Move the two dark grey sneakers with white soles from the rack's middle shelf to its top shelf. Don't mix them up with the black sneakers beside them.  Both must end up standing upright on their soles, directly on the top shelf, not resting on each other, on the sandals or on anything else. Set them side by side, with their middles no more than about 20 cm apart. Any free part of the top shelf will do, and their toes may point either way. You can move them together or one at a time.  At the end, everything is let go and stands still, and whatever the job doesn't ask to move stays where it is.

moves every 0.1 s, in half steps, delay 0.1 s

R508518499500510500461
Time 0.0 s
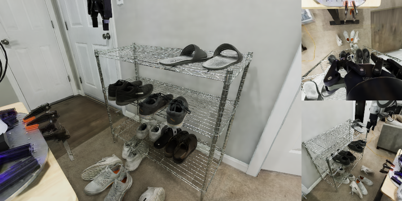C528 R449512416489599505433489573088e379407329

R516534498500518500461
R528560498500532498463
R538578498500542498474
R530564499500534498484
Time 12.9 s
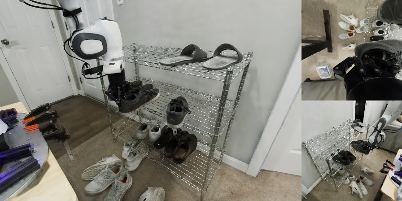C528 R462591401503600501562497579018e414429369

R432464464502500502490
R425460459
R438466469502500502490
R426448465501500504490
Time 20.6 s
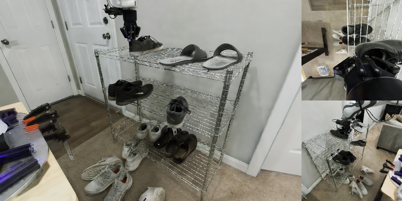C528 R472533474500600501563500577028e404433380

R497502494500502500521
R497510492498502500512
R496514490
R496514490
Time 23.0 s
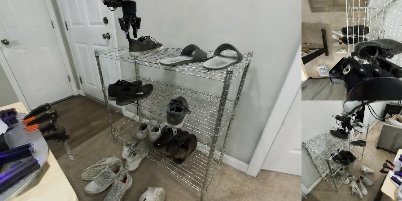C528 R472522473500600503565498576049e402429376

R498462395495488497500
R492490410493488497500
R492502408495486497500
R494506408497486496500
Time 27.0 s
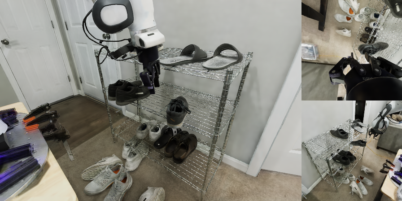C528 R504566384516598506534489593049e415422356

R549576504502490498500
R545574505502492500500
R542568508502492500500
R536556512502494500500
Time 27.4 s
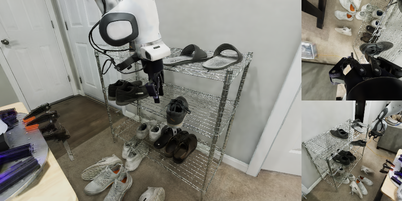C528 R508575382517598506533489594049e422428358

R531548517502494500500
R527540520504494499500
R525534518504494499500
R523530517504494499500
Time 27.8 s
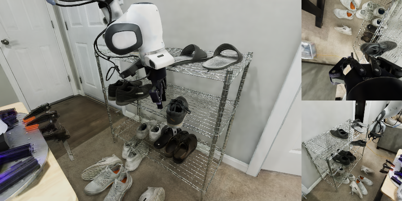C528 R511581383517598506532489594049e427432360

R522530513502494500500
R521528515502494502500
R521526515504494501500
R518522513504494501500
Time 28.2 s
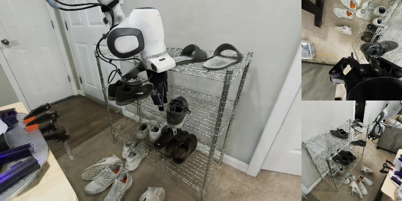C528 R512583383517598506532489594049e429435360

R514518512504494499500
R514514512504494499500
R512512512
R510510513
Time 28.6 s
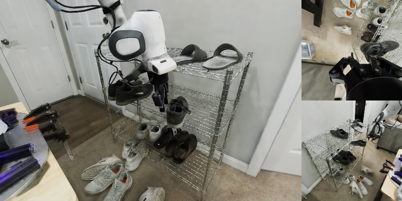C528 R513585383517598506532489594049e430436360

R510510513
R509510509
R507508505
R505506503
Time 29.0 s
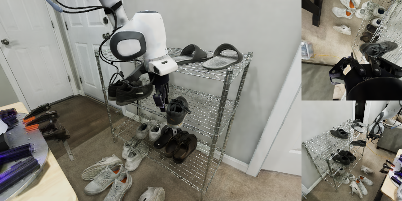C528 R514585384517598508530487595049e431437360

hold
hold
hold
R498496500
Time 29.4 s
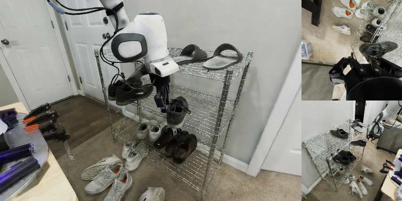C528 R514586385517598508529487595049e432438360

R498496498
R498496498
R498496498
R498496498
R498496498
R498496498
R514502514500498498500
R529508528499496496500
R545520543501492494500
R557534552501488492500
R556556548499490492500
R553572538499492494500
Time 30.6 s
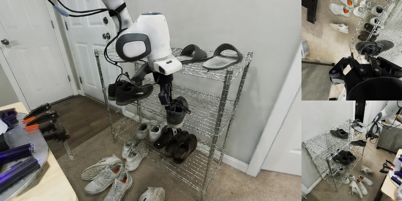C528 R519586390520598510526485595049e434440361

R538562524497494496500
R531564517498496498500
R528560512
R524556510
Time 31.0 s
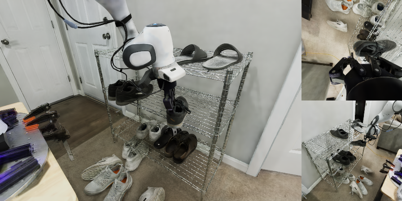C528 R523594394521597510525485596049e438448364

R521544507
R519540505
R517534505
R515532506
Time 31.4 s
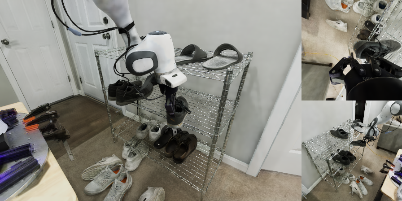C528 R525600394521597510525485596049e440453365

R513532506
R513532506
R513532506
R513532504
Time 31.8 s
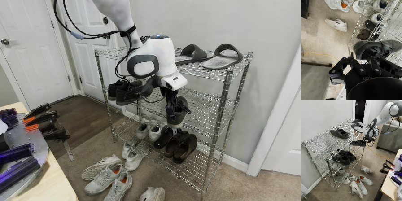C528 R526602395521597510525485596049e442455366

R513526504
R511520502
R509514503
R509512503
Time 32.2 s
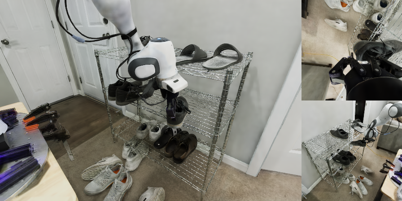C528 R527604395521597510525485596049e442458366

R507510503
R507510503
R504510501
R504508499
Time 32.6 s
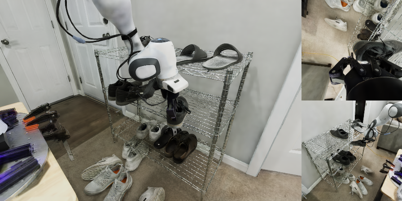C528 R527605395521597510523485596049e443458366

R502506500
hold
hold
hold
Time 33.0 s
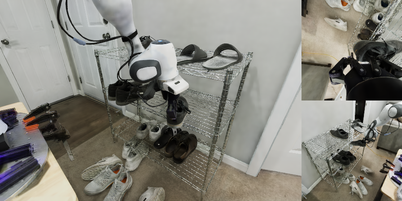C528 R528606395521597510523485596049e444459365

hold
hold
hold
R498498500500498500460
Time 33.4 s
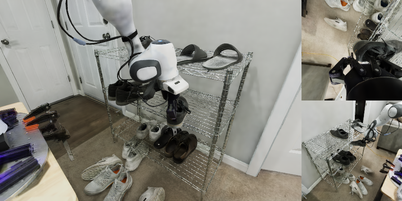C528 R528606395521597510524485596049e444459365

R498498500500498500460
R498498500500500500460
R498498498500500500464
R498498498500500500475
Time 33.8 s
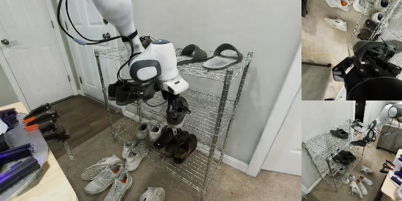C528 R528606395521597510523485596023e444459365

R500496500500500500481
R502494502500500498482
R503492504500500498482
R503492504500500498482
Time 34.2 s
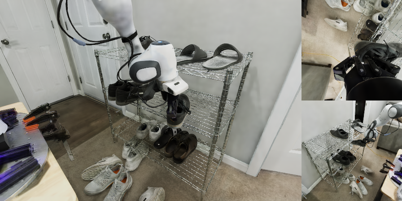C528 R527607395521597510523485596019e444460365

R503492504
R502492502
R502492502
R502494500
R500494498
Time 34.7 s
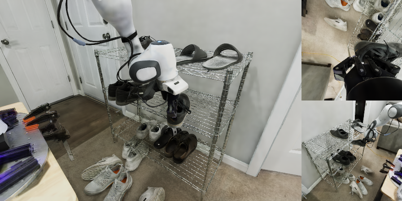C528 R527607396522597510523485596019e444460365

R499496496
R499498496
R497498496
R496480488
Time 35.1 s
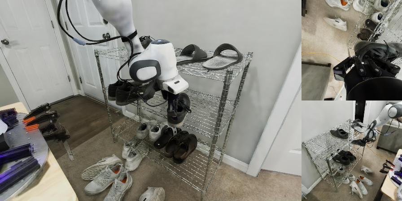C528 R528606396522597510523485596019e443459365

R493462483
R490442477
R488430474
R484444478
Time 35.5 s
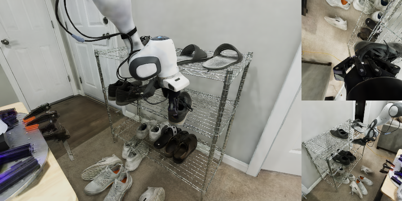C528 R529602394523597510524485596019e442456365

R481466485
R482486491499496506490
R483500493499496506490
R487504494499496506490
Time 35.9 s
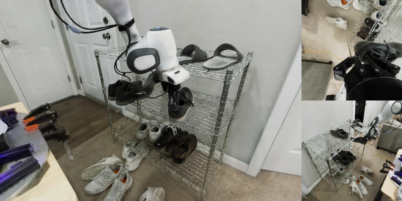C528 R528595392524597510524484596018e440451363

R491504495499498506490
R495500497
hold
R502496500
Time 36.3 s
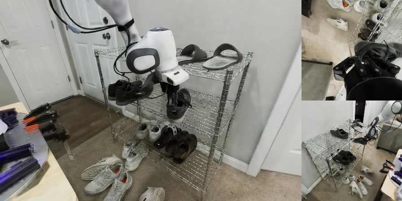C528 R526596392522597509524486596018e440450363

hold
hold
hold
hold
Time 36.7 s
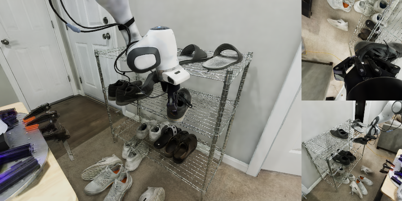C528 R527596391521597509524486596018e440450362

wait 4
R478496487500502502490
R455490471499504504490
R430482454499506506490
R416472444499508508490
R409464439499510506490
R430466454501508504490
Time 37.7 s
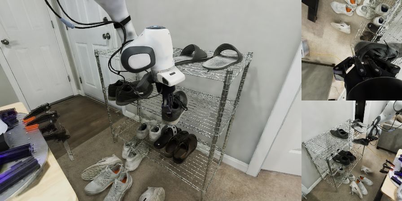C528 R519595386517598507526488596018e438446361

R428466457501510504490
R426466455500510502490
R419466448499512504490
R432470456500512502490
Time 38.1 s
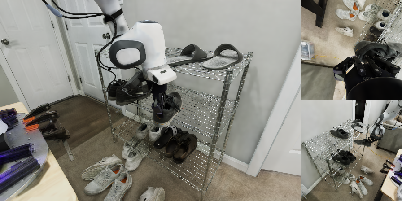C528 R509592379513599506528491596018e434439358

R432468454500512502490
R429466450500514502490
R423464445498516502490
R436468455500514500490
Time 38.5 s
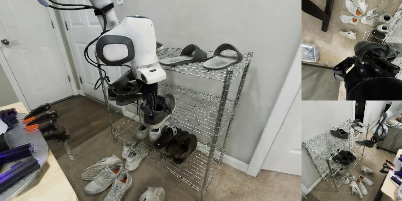C528 R499589373509600504531493595018e430433355

R436464455498514500490
R434460454498514502490
R425454449498516502490
R439460457498514502490
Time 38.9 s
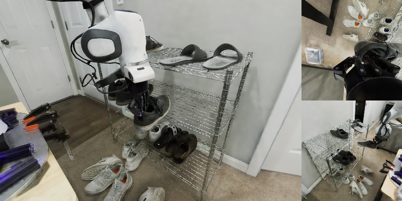C528 R489586367506600503535495594018e425427352

R420442458497516507490
R402424457495518509490
R389396465497520509490
R381376476499522506490
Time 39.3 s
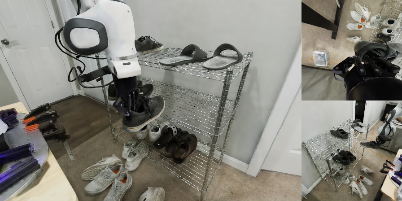C528 R479580360502600500540500592018e416420348

R386356498502522502490
R414386508506518499490
R422382518508518497490
R432376529508518497490
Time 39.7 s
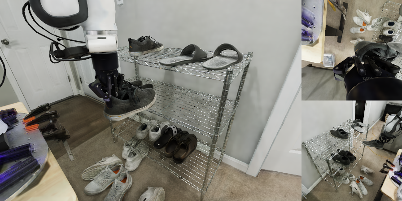C528 R465564358499600497546503589018e397410335

R435362537506518497490
R441348548505518495490e342508359
R444340555507518495490e349522366
R452342568507520495490
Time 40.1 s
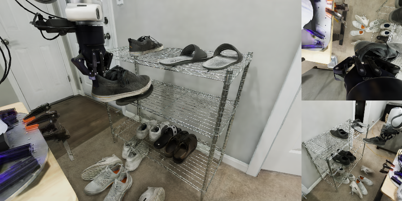C528 R455543363498600497553504585018e375408317

R460348579507520495490
R486366601505518493490
R506384625505516493490
R525420630503512495490
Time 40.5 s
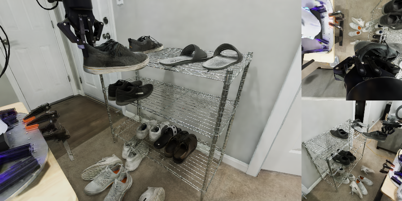C528 R451525371502600498558500581018e363411307

R538452628502510498490
R548478622500508500490
R542494597500506502490
R548504598500506502490
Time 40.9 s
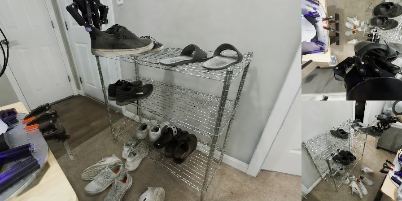C528 R455516385507600498560498580018e366410310

R552508601502506500490
R561508614504506499490
R552508601506504499490
R555512605506504499490
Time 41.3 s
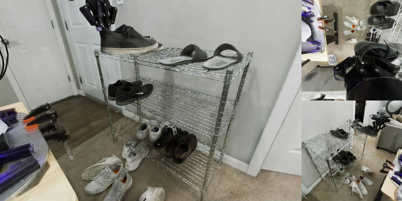C528 R461516394508600495560499580018e374408320

R558514608506506497490
R561514618505506495490
R553512603506506497490
R555514607506504497490
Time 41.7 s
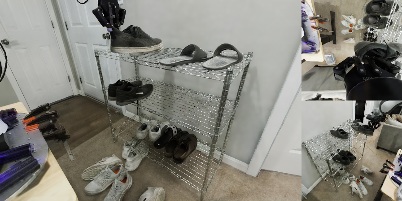C528 R467517404510599495560498580018e381407329

R560514608505504495490
R565514615505504495490
R554512601505504495490
R557514602503504495490
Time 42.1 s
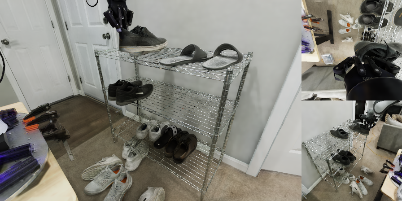C528 R473518414511599495560497580018e388408338

R559516606503504493490
R564516613503504493490
R554516597503504493490
R558516598501504494490
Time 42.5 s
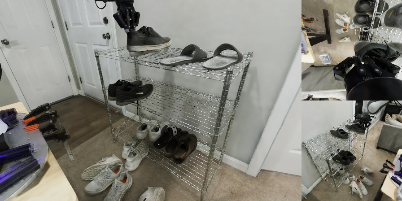C528 R480520425513599495560496580018e395411346

R560518600501504494490
R566516607501504492490
R555514591499504494490
R553522591497504494490
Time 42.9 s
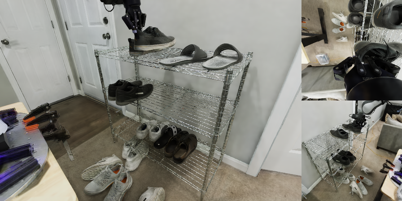C528 R487521435516599496560494580018e400415354

R553524589497502492490
R553526589499502492490
R542524574499504494490
R532532560
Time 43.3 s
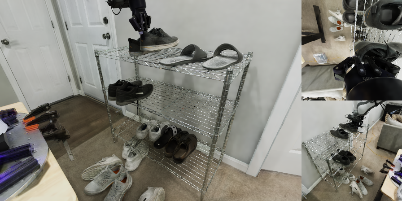C528 R493523444518598495559493580018e406420362

R524536547
R518538540
R516536536
R514530534
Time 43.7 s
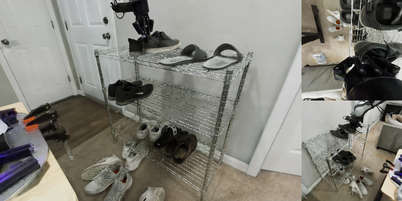C528 R495527448518598494560494580018e409424366

R511528533
R511526531
R509526531
R509528531503502495490
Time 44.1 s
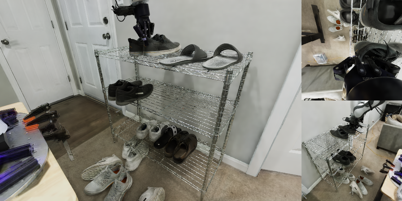C528 R496530448518598493560495580018e410425367

R511524531505502495490
R511518531505502493490
R511514531505502493490
R509510529505502493490
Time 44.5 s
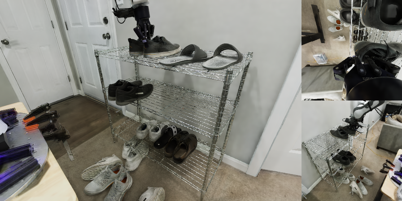C528 R496532448518598493560495580018e410426368

R509510529505502495490
R509510529505502495490
R508510525
R507508517
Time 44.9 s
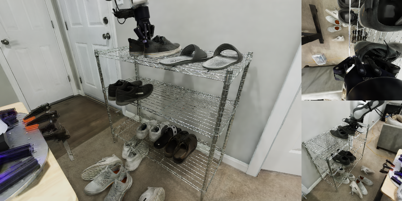C528 R496533450519598494561493579018e410427369

R506504509
R507500503
R506498497
R503496495
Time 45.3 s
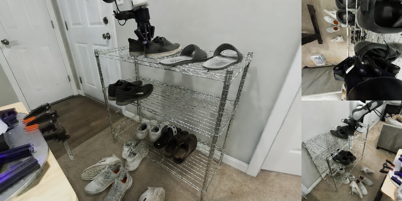C528 R497534453520598495561492579018e411428370

R499498496
R497498496
R496498499
R496498499
R498498498
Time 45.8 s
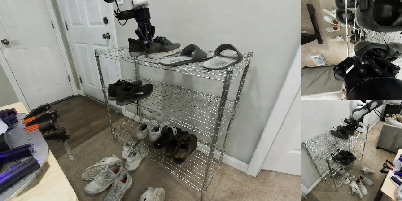C528 R497534452520598495561492579018e411428370

R497498496
R497498496
R497498496
R497498496
R497498496
R497498496498498500531
R497498496498498500531
R497500496498498500531
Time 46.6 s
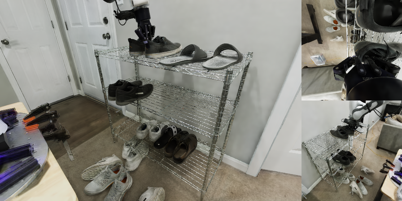C528 R497533453520598495561492579023e411428370

R495504497498500502521
R495512495498500502511
R493514493
R493514493
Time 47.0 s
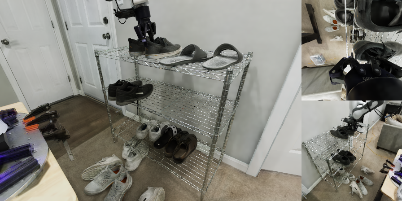C528 R498532453521598495561491579049e411427370

R495512495
R498508498
R500504500
hold
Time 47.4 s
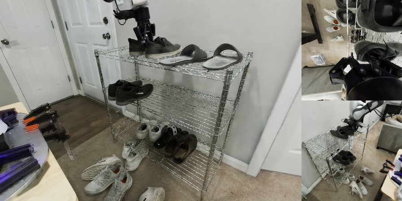C528 R497533452520598494561492579049e411427370

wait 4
R495472505
R489442506
R476400502
R463366496
R439364463
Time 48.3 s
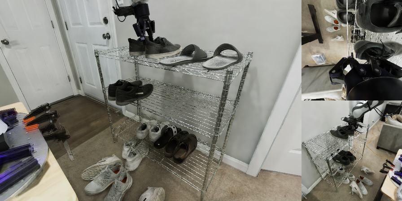C528 R496527452520598494561492579049e409426368

R420376432
R423416425
R434452429
R448478441
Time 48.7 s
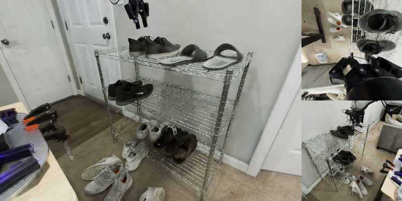C528 R488510447520598495561492579049e402418360

R463490455
R470494466
R478492473
R480490477
